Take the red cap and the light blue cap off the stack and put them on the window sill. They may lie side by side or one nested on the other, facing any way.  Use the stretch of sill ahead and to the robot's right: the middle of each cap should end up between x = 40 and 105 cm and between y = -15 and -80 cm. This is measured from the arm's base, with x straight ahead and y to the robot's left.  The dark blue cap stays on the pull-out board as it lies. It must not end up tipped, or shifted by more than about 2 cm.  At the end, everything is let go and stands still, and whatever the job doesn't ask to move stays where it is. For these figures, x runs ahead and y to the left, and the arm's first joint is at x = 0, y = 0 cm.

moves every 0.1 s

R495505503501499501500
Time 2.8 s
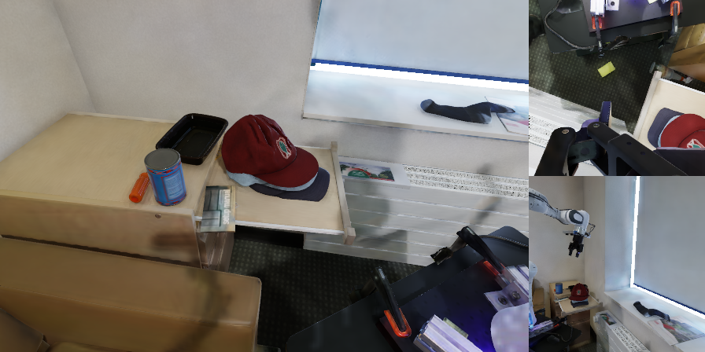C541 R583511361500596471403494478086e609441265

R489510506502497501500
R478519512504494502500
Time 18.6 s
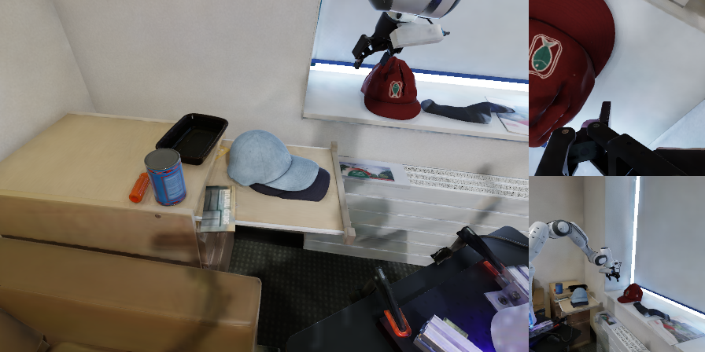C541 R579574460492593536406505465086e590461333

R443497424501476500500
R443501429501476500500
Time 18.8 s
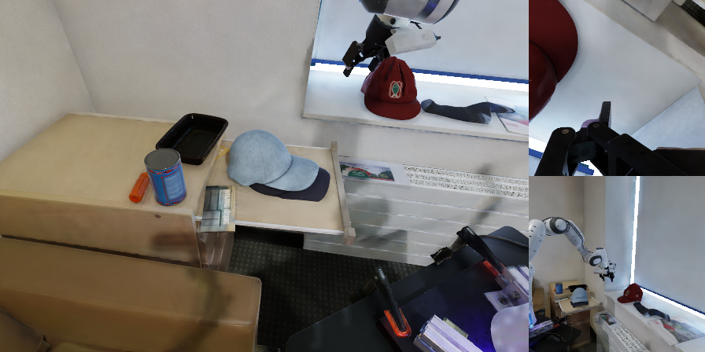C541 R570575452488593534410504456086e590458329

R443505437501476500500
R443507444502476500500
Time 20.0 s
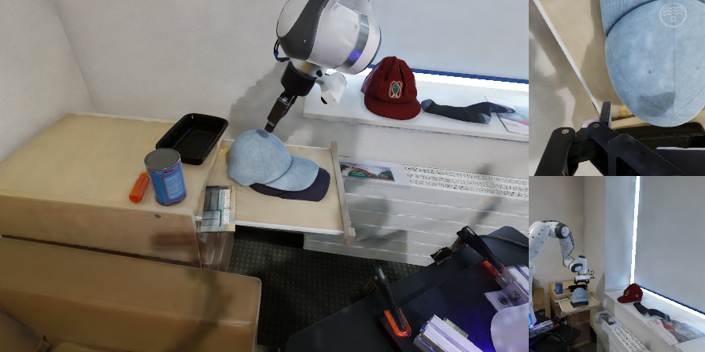C541 R507597409466594510465498407086e580462331

R473509501504491500500
R482506504504493500500
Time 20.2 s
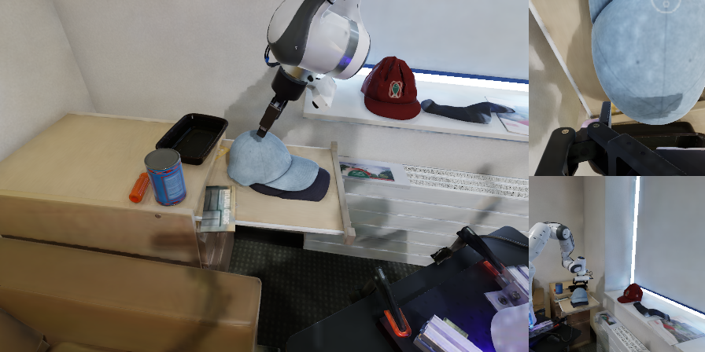C541 R503599407465593509469497405086e579464332

R491501508504496499500
R498498510504498499500
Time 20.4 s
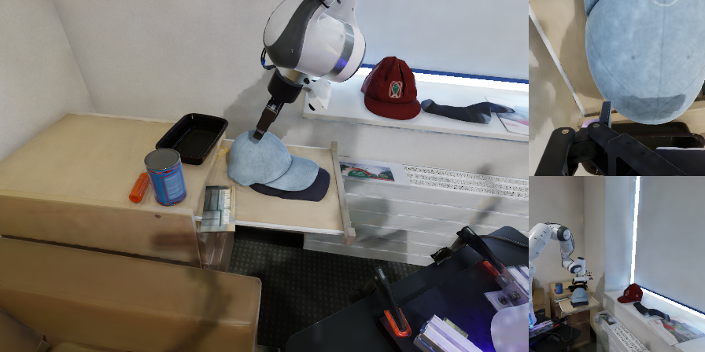C541 R500600407465593508472497404086e578465333

R501496511504500499500
R503495510503500499500
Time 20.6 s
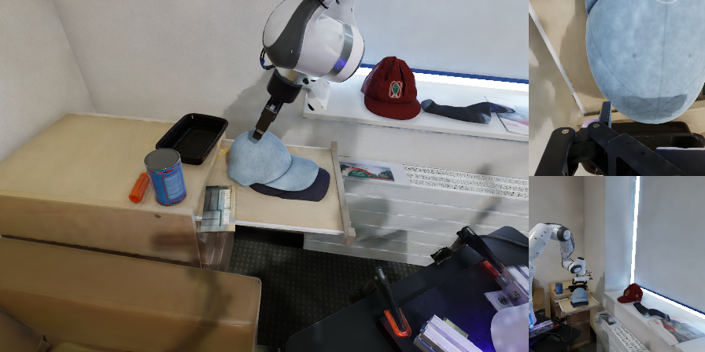C541 R500600407465593508472498404086e578466334

R503495510503501499500
R503495509503501499500
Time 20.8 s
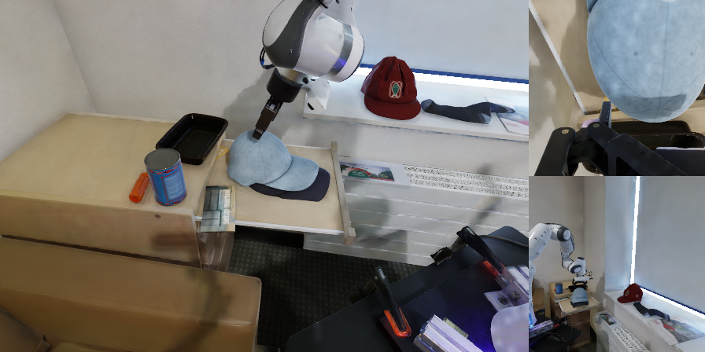C541 R500600408465593508473498404086e578466334

R504496508503501499500
R504497506
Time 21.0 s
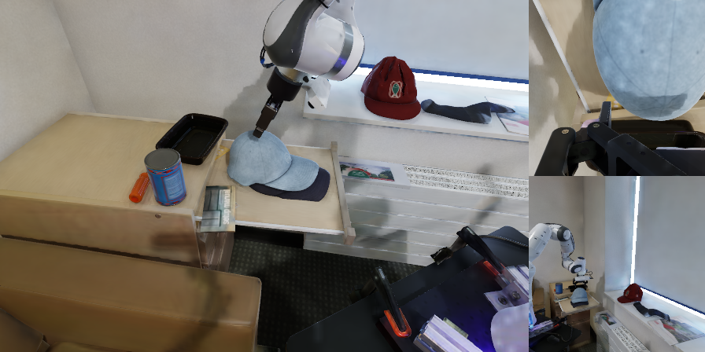C541 R500599409465593510473500404086e578466334

R503498503
hold
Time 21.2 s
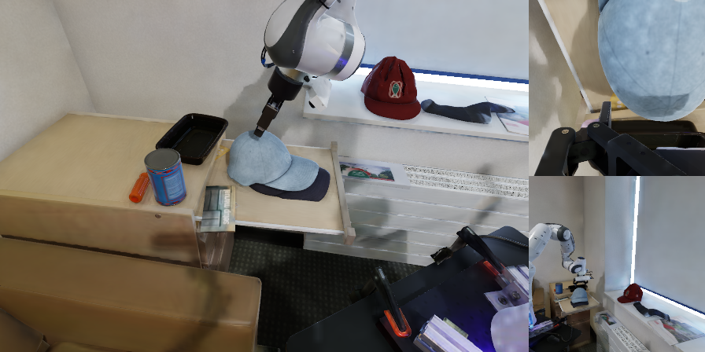C541 R501599410465593510473501404086e578466334

hold
R500499498
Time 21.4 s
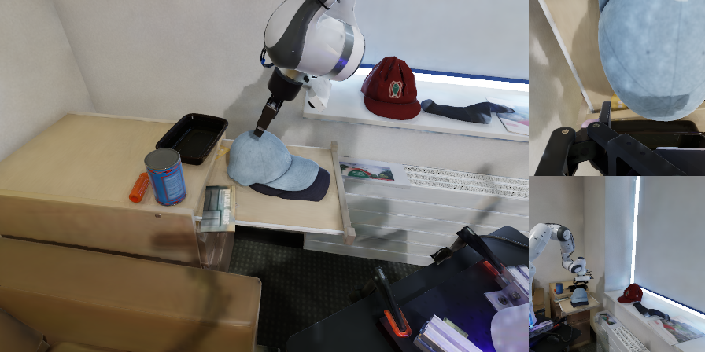C541 R501599410465593511472501404086e578466334

R500499498
R501499499
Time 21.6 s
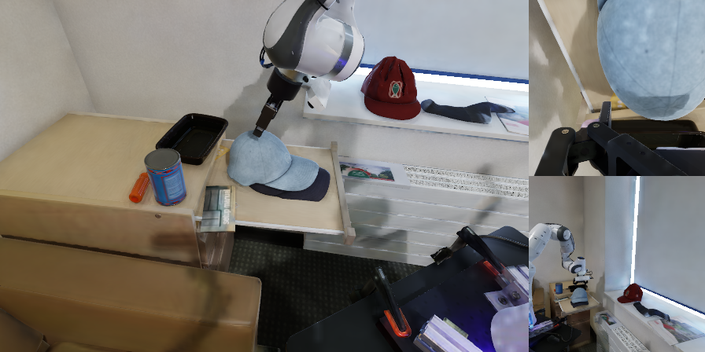C541 R500599410465593511472501404086e578466334

R502499499
R502499499
R502499499
R501499499
R501499499
R497502498
R493506497
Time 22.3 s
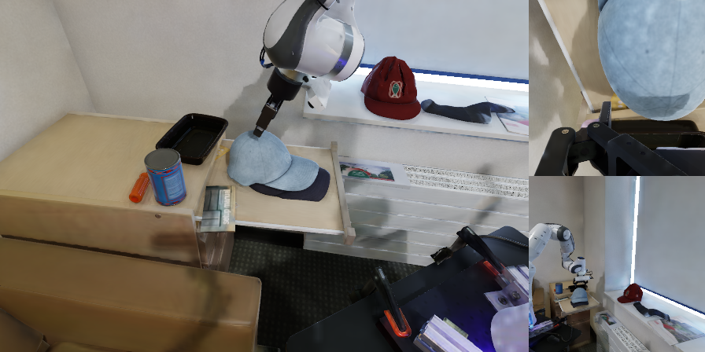C541 R500599410466593511472501404086e577466333

R491511497
R489517497500499499500
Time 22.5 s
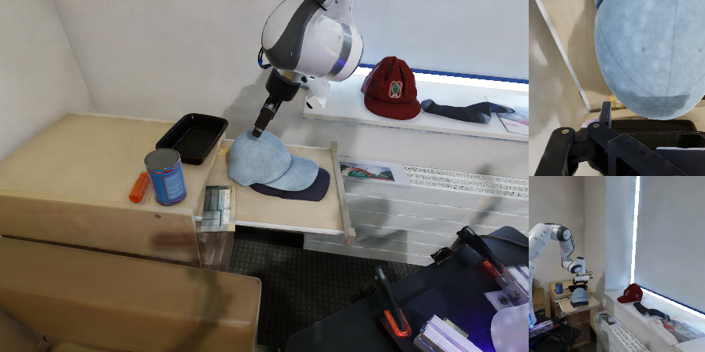C541 R499600409466593511472501404086e577466333

R491519499
R493520501
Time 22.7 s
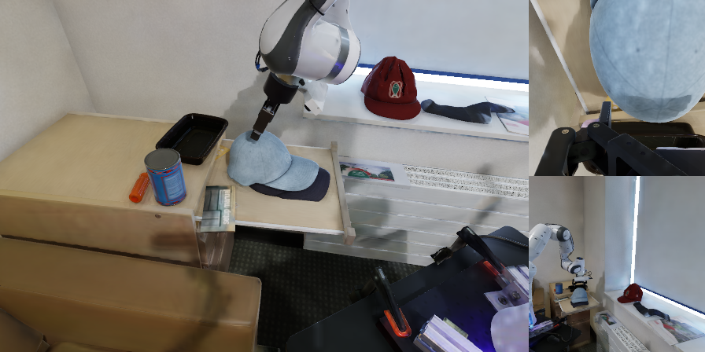C541 R499601408467594511473501404086e576466333

R494516504
R495513505
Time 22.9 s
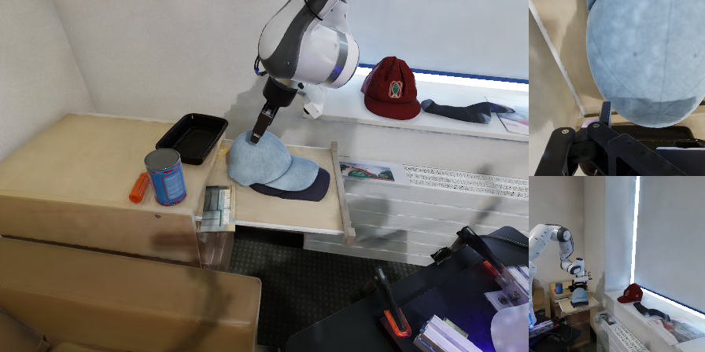C541 R499603407467594511473501404086e575467334

R495509506500500501460
R495508506500500501460
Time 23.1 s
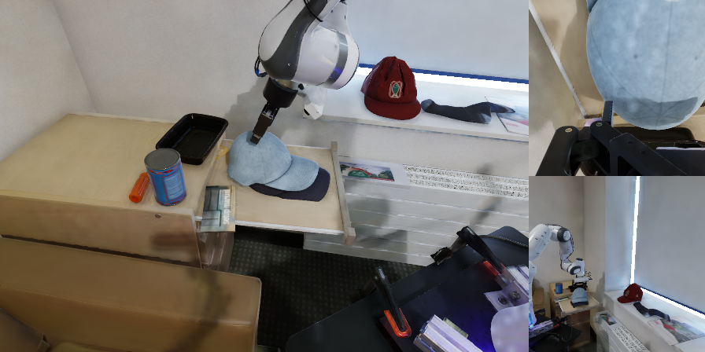C541 R499603407467594511473501404077e575467334

R494507506500500501460
R494507506500500501460
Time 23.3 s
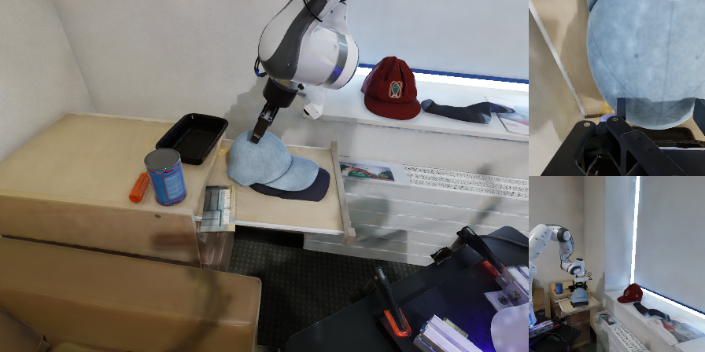C541 R498603408467594511473501404057e575468334

R495507505500500501460
R496506504500500501460
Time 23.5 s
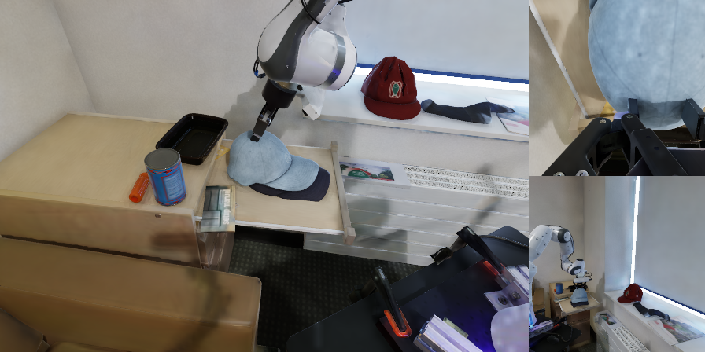C541 R498604408467594511473501404037e575469335

R497504502500500501460
R498501501500500500468
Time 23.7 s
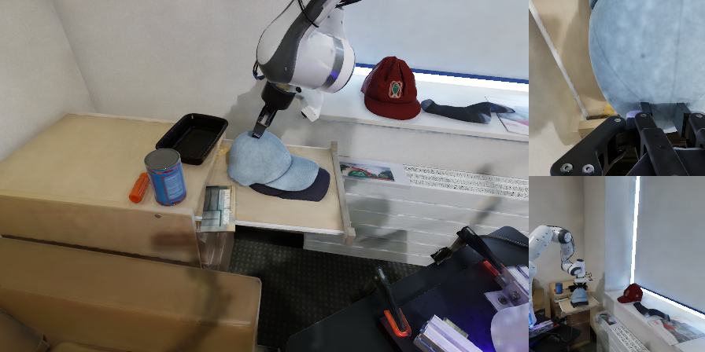C541 R498605409466594511472501404020e574469336

R499499499500500500478
R499498499500500500484
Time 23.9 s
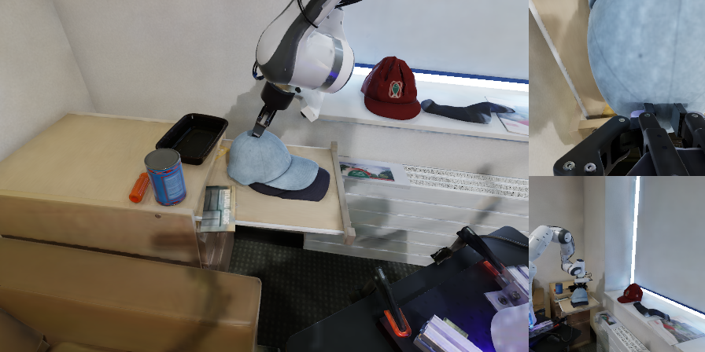C541 R497605409466593511472501404017e574470336

R500498499500500500484
R500498499500500500484
R500498499
R500498499
R501498499
R501498499
R499494499
R498490499
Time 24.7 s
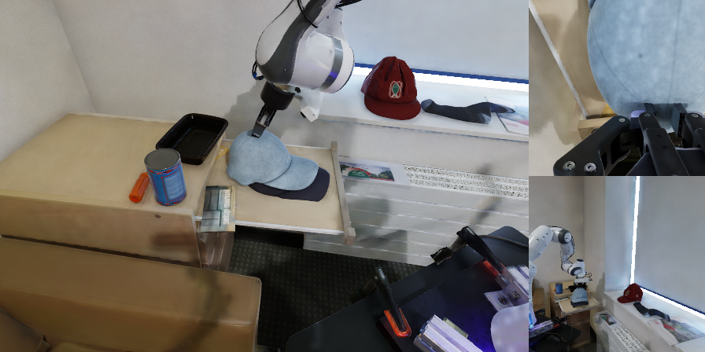C541 R497605409466593511472501404017e574470336

R496482500
R496475499
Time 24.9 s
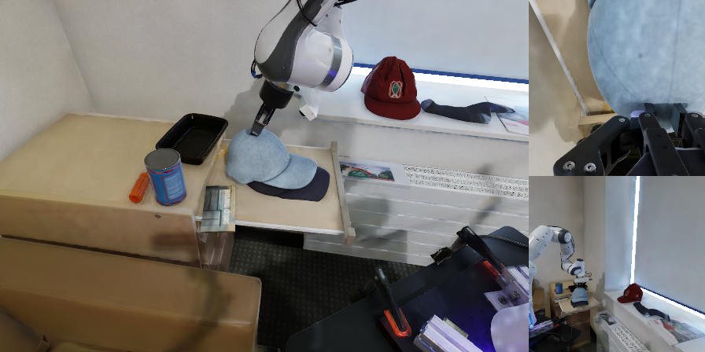C541 R496604410466593512473502404017e574469335

R497469499
R498466497
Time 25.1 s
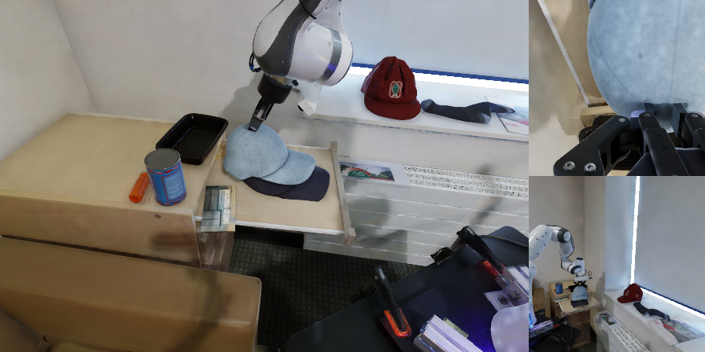C541 R495600410465593512473502404017e574468334

R501468496
R503472495
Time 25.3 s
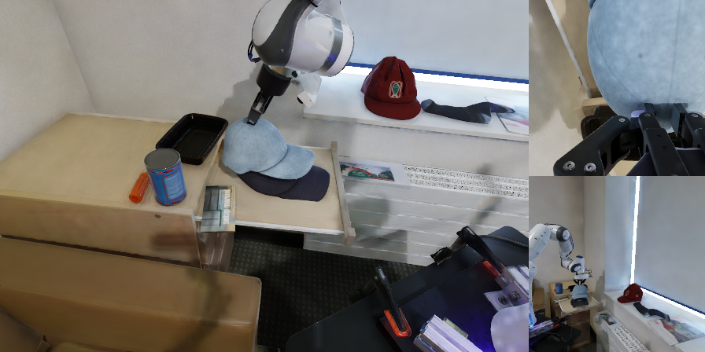C541 R494596410465593512473503404017e575466332

R505481495
R506489494
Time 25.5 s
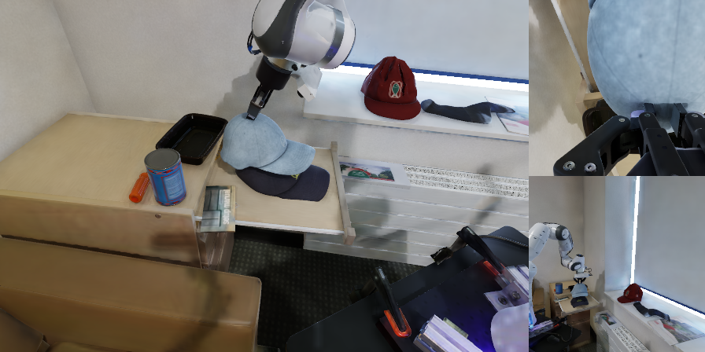C541 R493593411465593513473503404017e575464331

R507495493
R507498493
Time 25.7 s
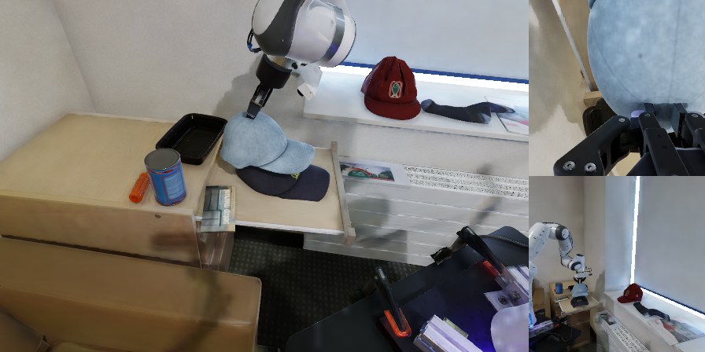C541 R493592410465593512473502404017e575464331

R507498493
R507497494
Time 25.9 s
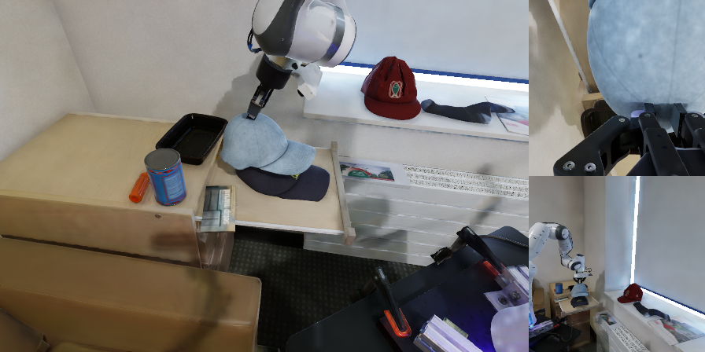C541 R494593410465593511473501404017e575464331

R506497496
R505497498
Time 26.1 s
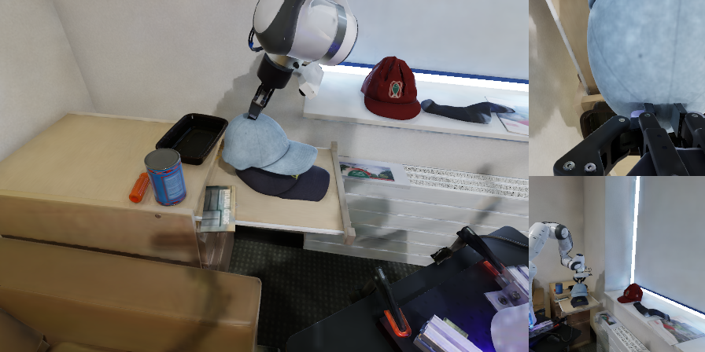C541 R495592409466593511472501404017e576463330

R503498499
hold
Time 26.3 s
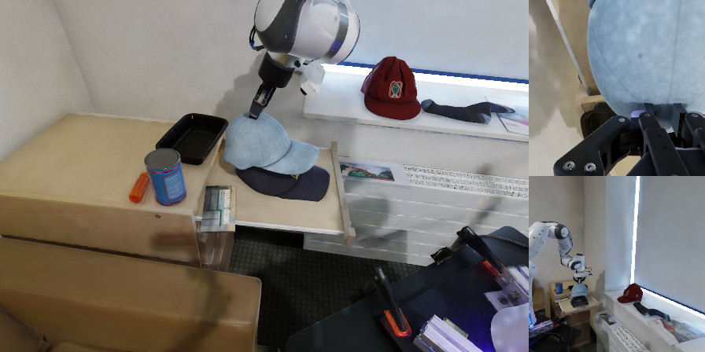C541 R495592409466594511472501404017e576463329

hold
hold
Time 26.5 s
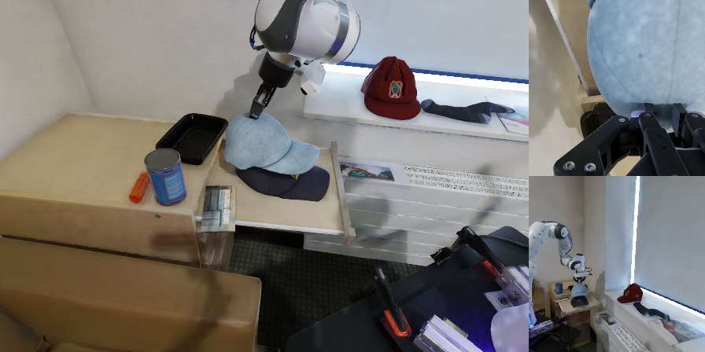C541 R495591409466594511472501404017e576462329

R499501501
R499501501
R499501501
R499501501
R499501501
R499501501
R499501501
R499493501
R499486501
R500472502
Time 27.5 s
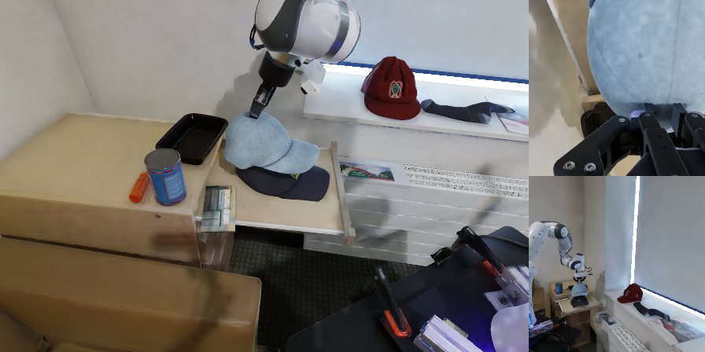C541 R495591409466594511472501404017e576462329

R501459501
R510450504500502500490
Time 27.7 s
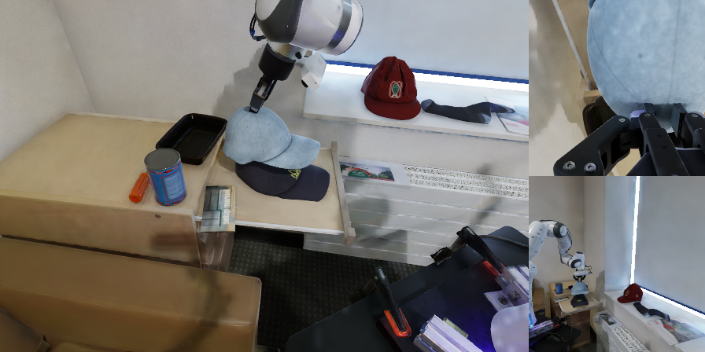C541 R495586409466593511472501404017e577460327

R519446506500505500490
R527456507500513500490
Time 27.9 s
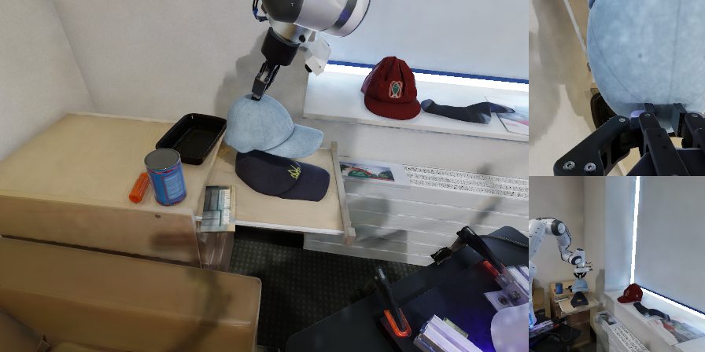C541 R496580411466593512471502404017e578457324

R532468505501519500490
R536482503501523500490
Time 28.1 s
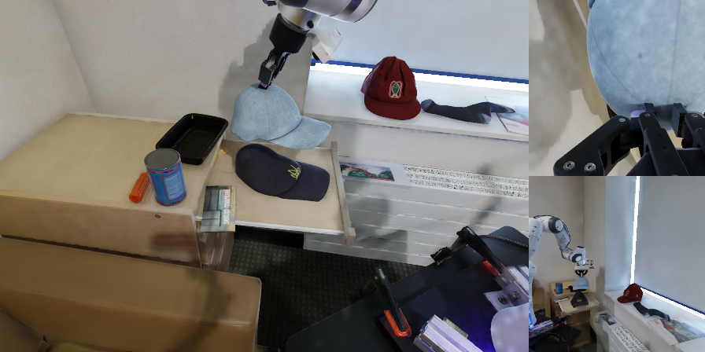C541 R502573413468593516460502408017e581454320

R538491503501525500490
R540495505503527500490
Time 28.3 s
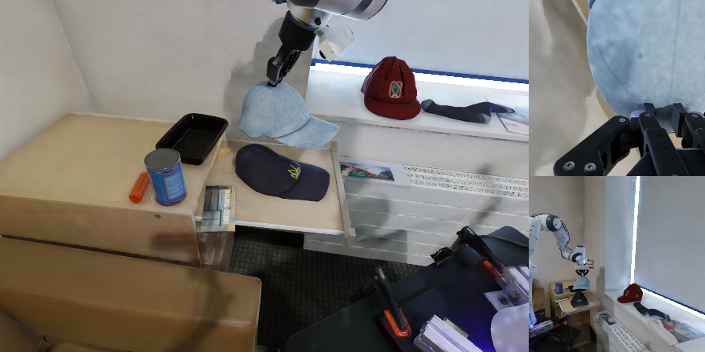C541 R508572414471594520448502414017e581452317

R541496507503527500490
R541496508504527500490
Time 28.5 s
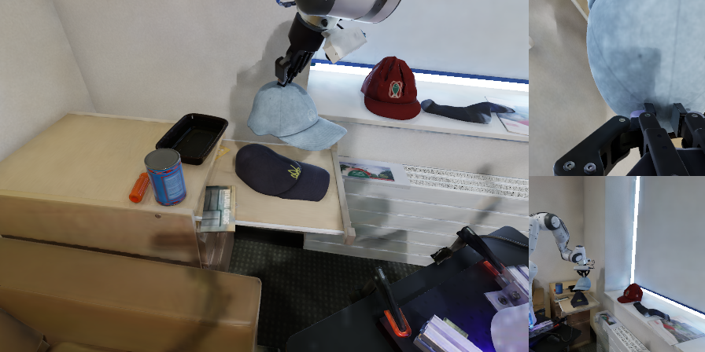C541 R515572416474594524437503423017e582451315

R541495509504527501490
R540494509504526501490
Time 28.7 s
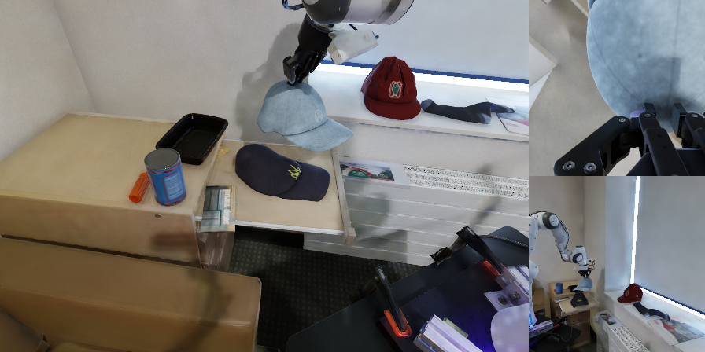C541 R521572418479593529427504432017e582450314

R540494508503526501490
R539494509503526501490
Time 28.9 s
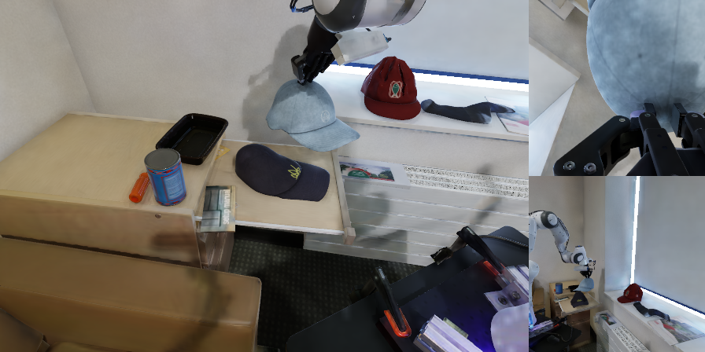C541 R528572420483593533418505443017e582449313

R539494509504526501490
R537495510504526501490
